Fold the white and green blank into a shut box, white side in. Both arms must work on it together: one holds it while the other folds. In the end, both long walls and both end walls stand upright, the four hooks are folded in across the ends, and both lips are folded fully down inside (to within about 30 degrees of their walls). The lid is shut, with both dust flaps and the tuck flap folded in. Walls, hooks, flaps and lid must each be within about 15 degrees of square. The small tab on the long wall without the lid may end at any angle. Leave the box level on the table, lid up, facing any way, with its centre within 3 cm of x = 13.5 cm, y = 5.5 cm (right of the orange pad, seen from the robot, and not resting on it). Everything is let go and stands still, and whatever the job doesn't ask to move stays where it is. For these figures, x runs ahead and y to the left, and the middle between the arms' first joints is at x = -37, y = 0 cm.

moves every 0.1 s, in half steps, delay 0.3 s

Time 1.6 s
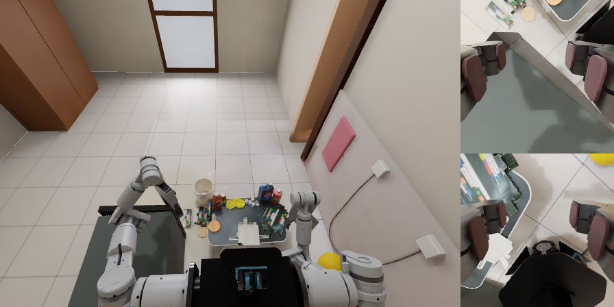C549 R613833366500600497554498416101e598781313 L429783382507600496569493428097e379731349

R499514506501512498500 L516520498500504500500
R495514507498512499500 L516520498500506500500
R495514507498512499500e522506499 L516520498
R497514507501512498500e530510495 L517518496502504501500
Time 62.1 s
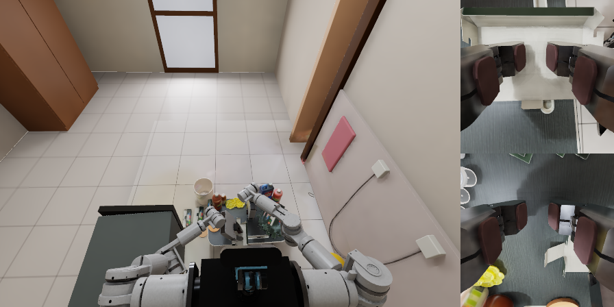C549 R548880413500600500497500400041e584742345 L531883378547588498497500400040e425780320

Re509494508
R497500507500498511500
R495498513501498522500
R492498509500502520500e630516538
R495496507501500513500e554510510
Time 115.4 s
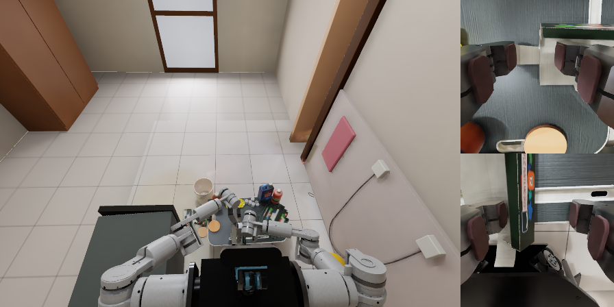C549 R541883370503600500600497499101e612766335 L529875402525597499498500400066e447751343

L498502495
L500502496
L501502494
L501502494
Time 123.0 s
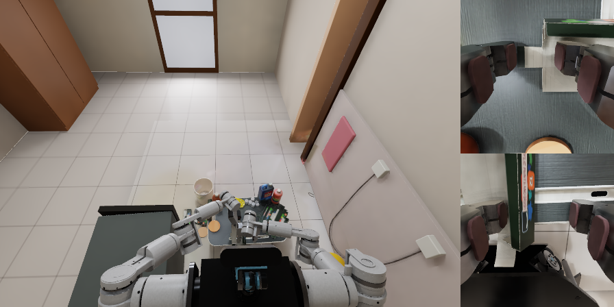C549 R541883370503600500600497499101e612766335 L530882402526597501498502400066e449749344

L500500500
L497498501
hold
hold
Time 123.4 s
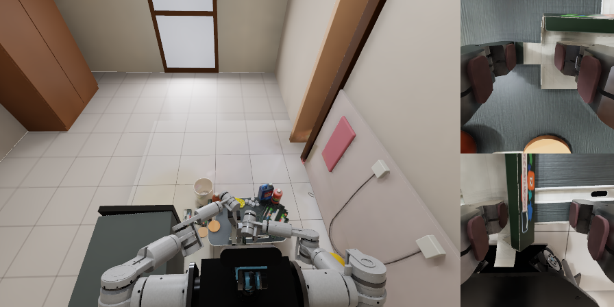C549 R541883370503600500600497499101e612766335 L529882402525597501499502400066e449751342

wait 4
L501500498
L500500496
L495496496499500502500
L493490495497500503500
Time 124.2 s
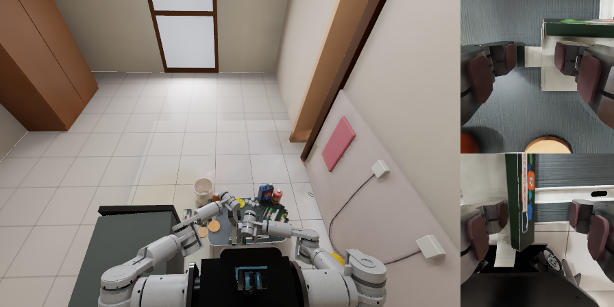C549 R541883370503600500600497499101e612766335 L529882402526597501498502400066e449751343

L497488497497500501496
L498486499
L497490497
L495490496e491518490
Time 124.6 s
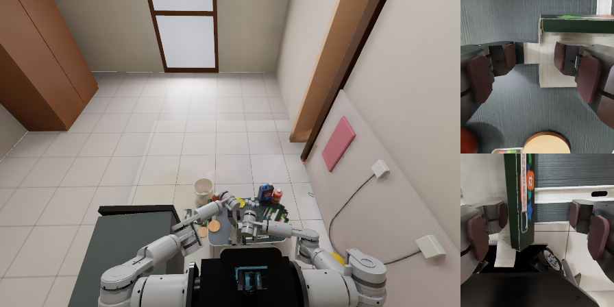C549 R541883370503600500600497499101e612766335 L528880402524597500498500400060e448751343

L498490495500500500492e494520489
L501492492500498500493
L498494495500498500496
L498494495
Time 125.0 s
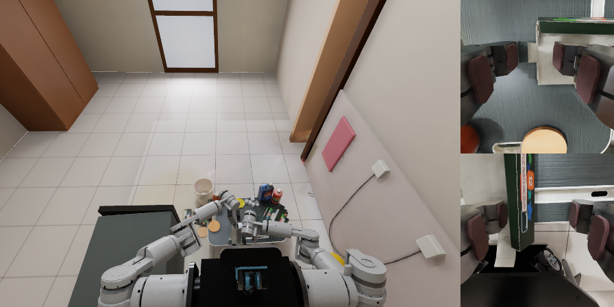C549 R541883370503600500600497499101e612766335 L527878401524597500498501400051e447753342

L498496495500500500496
L500496496
hold
hold
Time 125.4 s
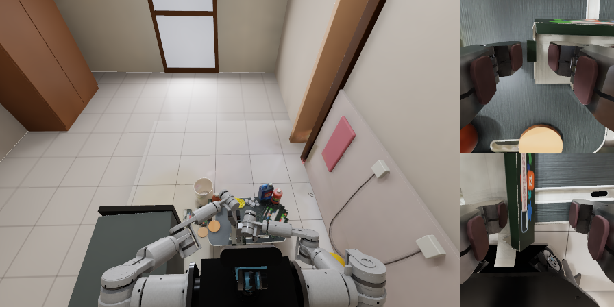C549 R541883370503600500600497499101e612766335 L527876400525597500499500400043e445755341

hold
L500500500500500500505
hold
hold
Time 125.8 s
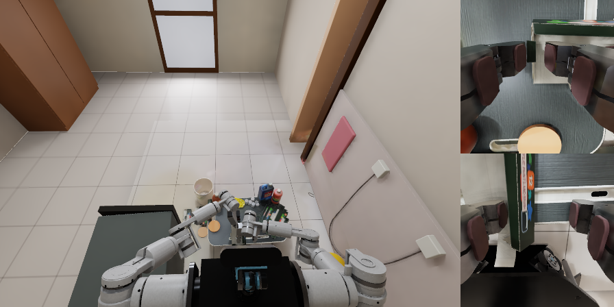C549 R541883370503600500600497499101e612766335 L527876399525597500499500400039e444755341

hold
hold
hold
hold
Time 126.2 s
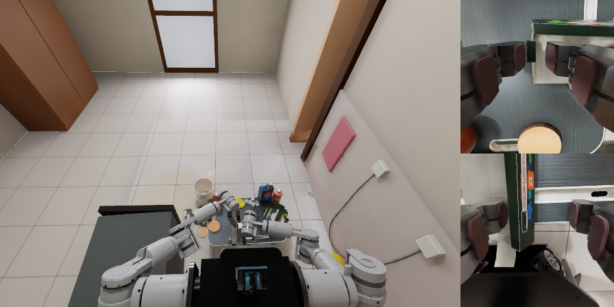C549 R541883370503600500600497499101e612766335 L527876399525597500499500400041e444755341

hold
hold
hold
hold
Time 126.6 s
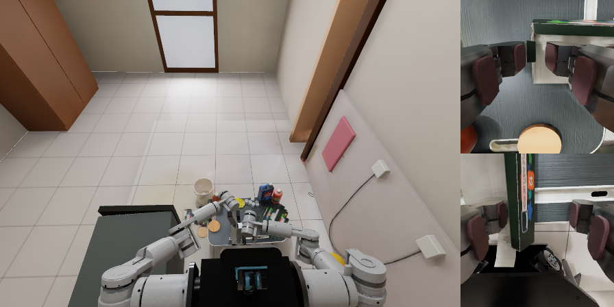C549 R541883370503600500600497499101e612766335 L527876399525597500499500400041e444755341

hold
hold
hold
hold
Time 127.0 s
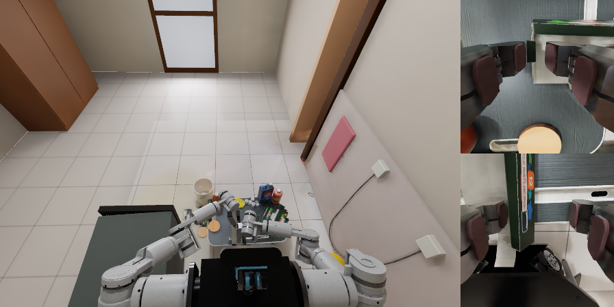C549 R541883370503600500600497499101e612766335 L527876399525597500499500400040e444755341

hold
hold
hold
hold
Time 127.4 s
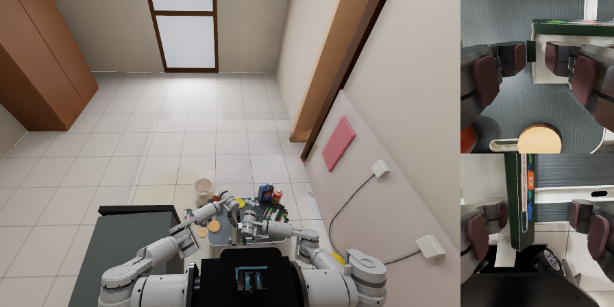C549 R541883370503600500600497499101e612766335 L527876399525597500499500400039e444755341

hold
hold
hold
hold
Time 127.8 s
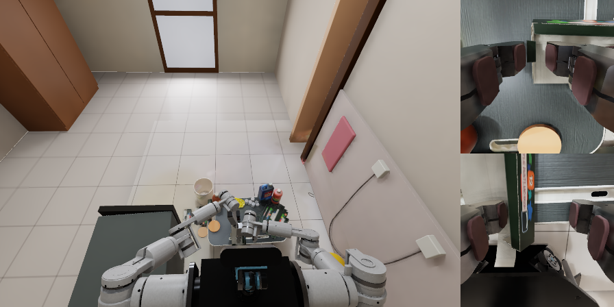C549 R541883370503600500600497499101e612766335 L527876399525597500499500400039e444755341

hold
hold
hold
hold
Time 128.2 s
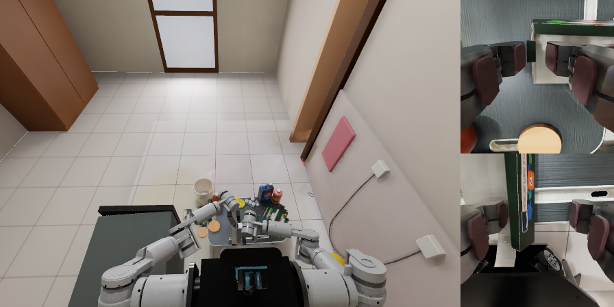C549 R541883370503600500600497499101e612766335 L527876399525597500499500400038e444755341

hold
hold
hold
hold
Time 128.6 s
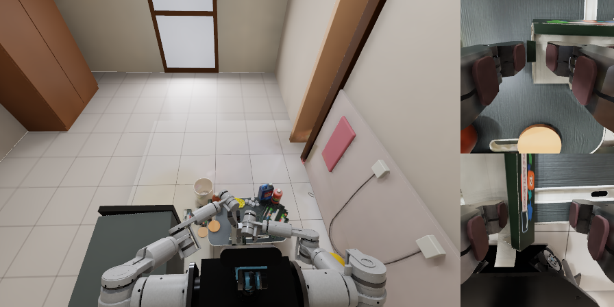C549 R541883370503600500600497499101e612766335 L527876399525597500499500400038e444755341

hold
hold
hold
hold
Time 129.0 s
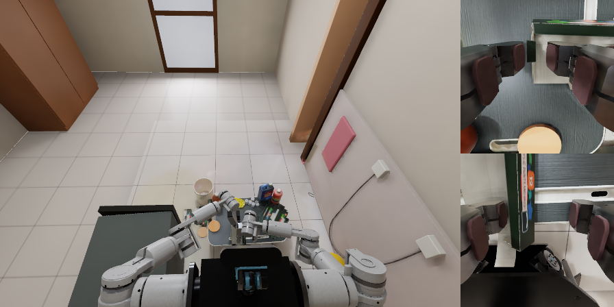C549 R541883370503600500600497499101e612766335 L527876399525597500499500400040e444755341

hold
hold
hold
hold
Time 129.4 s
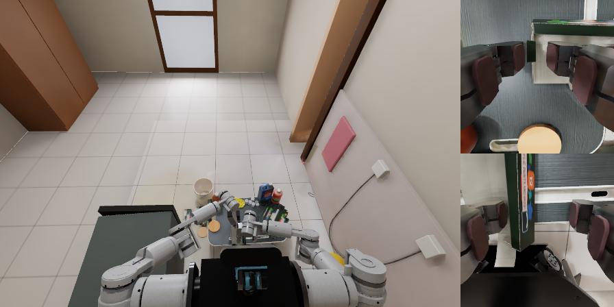C549 R541883370503600500600497499101e612766335 L527876399525597500499500400039e444755341

hold
hold
hold
hold
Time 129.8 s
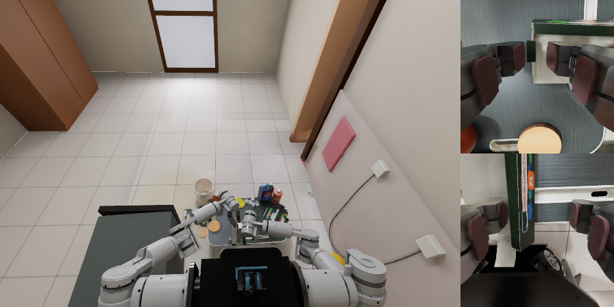C549 R541883370503600500600497499101e612766335 L527876399525597500499500400040e444755341

hold
hold
hold
hold
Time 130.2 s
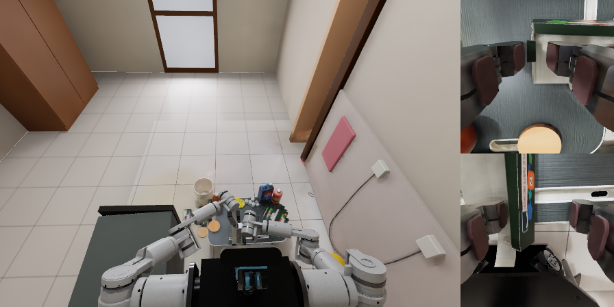C549 R541883370503600500600497499101e612766335 L527876399525597500499500400041e444755341

hold
hold
hold
hold
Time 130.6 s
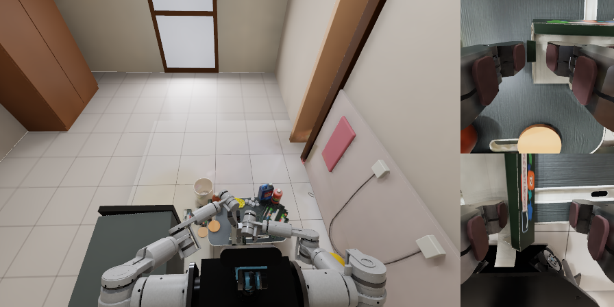C549 R541883370503600500600497499101e612766335 L527876399525597500499500400041e444755341

hold
hold
hold
hold
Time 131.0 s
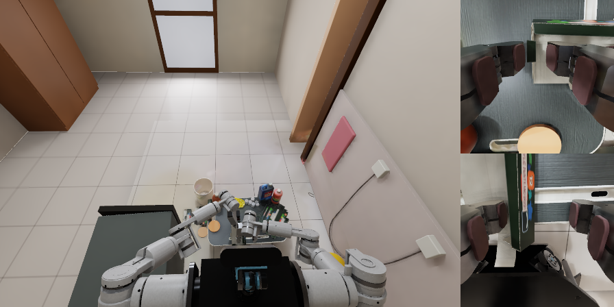C549 R541883370503600500600497499101e612766335 L527876399525597500499500400041e444755341

hold
hold
L501504503
L502506505
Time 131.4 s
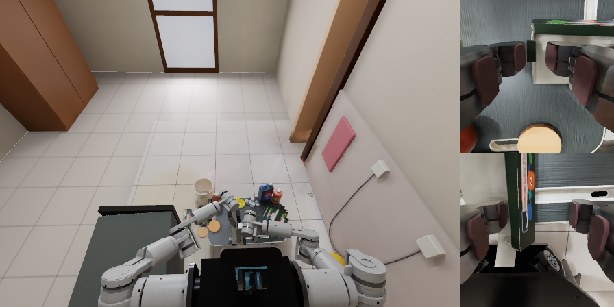C549 R541883370503600500600497499101e612766335 L527876399525597500499500400041e445755341

L503506503
L502508501
L501506503500500500494
L501506503500500500493
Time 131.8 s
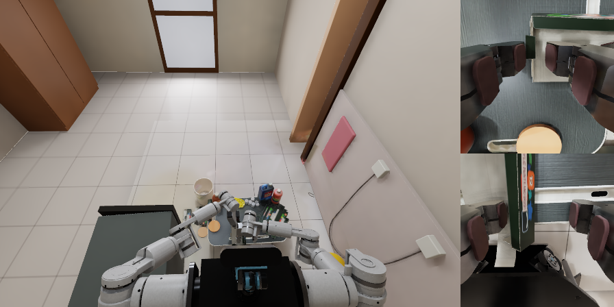C549 R541883370503600500600497499101e612766335 L527878399524597500499500400041e445755341

L503506503
L503506503
L502506501500500500491
L502506501500500500490
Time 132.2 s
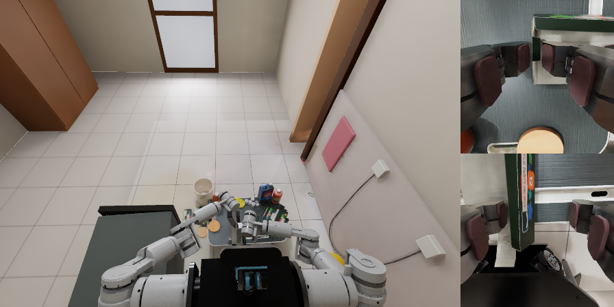C549 R541883370503600500600497499101e612766335 L527880400524597500499500400035e447754341

L502506501
L502506501
hold
L503502499
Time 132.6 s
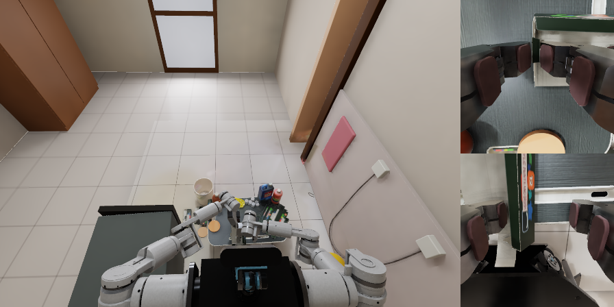C549 R541883371503600500600497499101e612766335 L527881400524597500499500400022e448753341

L503504499
L502504501
L500504500500500500496
L500504500
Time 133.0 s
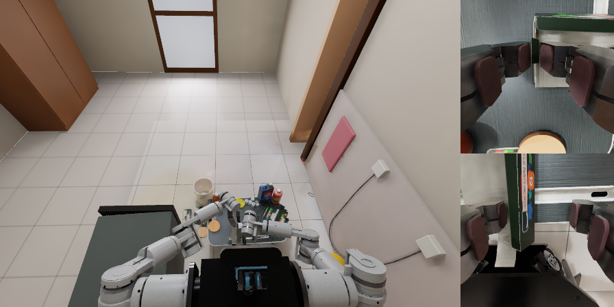C549 R541883371503600500600497499101e612766335 L527882400524597500499500400023e449752341

L502504501
R510504502 L503504499
R504500500 L500504500
L500504500
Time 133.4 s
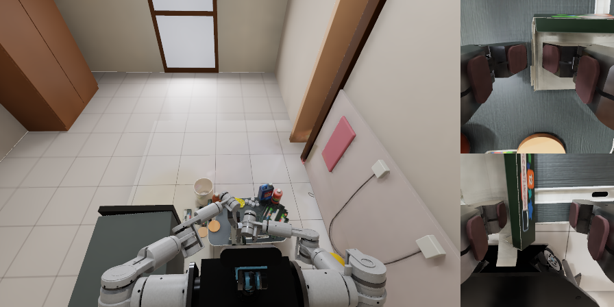C549 R541883370503600500600497499101e612766335 L528883400525597499499500400016e450752341

L501504498
L502502501
Le503486508
hold
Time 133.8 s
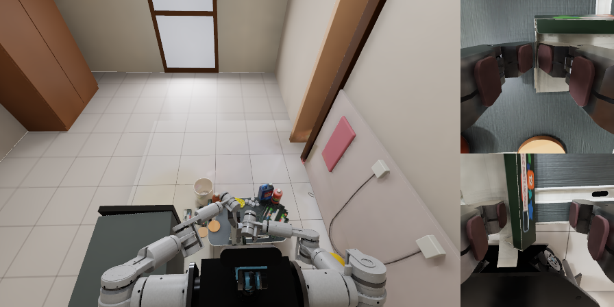C549 R541883370503600500600497499101e612766335 L528884400524597500499500400018e450751342

hold
hold
hold
hold
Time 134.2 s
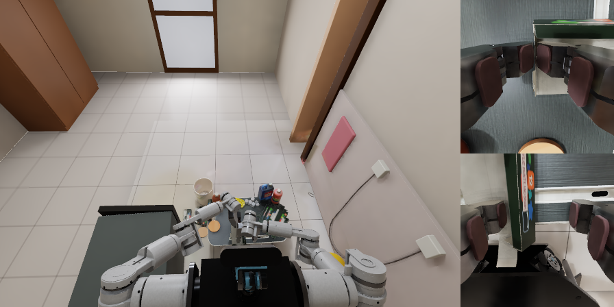C549 R541883370503600500600497499101e612766335 L529883400525597500498500400018e450749343

hold
hold
hold
hold
L501500498500500500517
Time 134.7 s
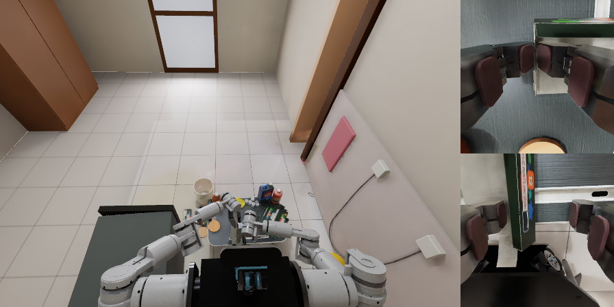C549 R541883370503600500600497499101e612766335 L529883400525597499498500400018e450750343

L500498500500500500517
hold
hold
L496488498
L493478497500500500506
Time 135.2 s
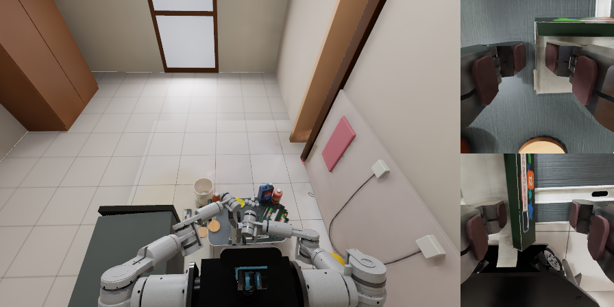C549 R541883370503600500600497499101e612766335 L529883400525597500499500400036e449750343

L492476499500500500507e482522492
L489474500e485522489
L494474498
L492474499
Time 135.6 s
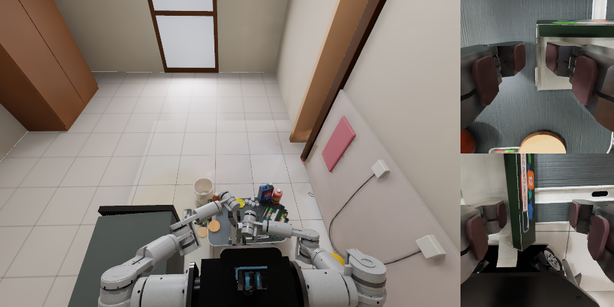C549 R541883370503600500600497499101e612766335 L527879401524597500499500400036e446752343

L491480501
R500496500 L486486496
R500494500 L480488491501500503505
R499494502 L477490488501498503506e484524487
